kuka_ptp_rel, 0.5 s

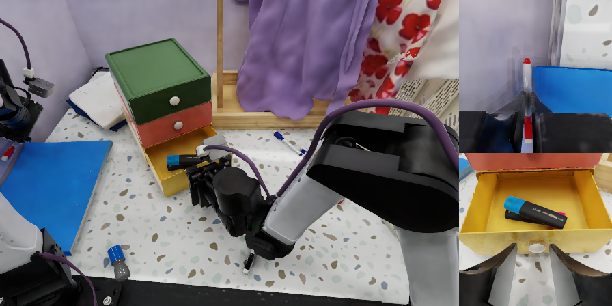R joints 66 121 43 67 32 6, 272 100 58, 82 55 -16, 55 -83 -3, 43. L joints 32 102 57 -3 -6 41, 345 572 60, 50 45 -74, 4 -87 -50, 8. Camera -111 8 568, 66 4 -75, 8 -100 2

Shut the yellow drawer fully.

R: PTP_REL {A1 -4.63, A2 7.64, A3 16.41, A4 -7.43, A5 -3.71, A6 -0.83}
R: GRIP(43.7)
L: GRIP(0.0)
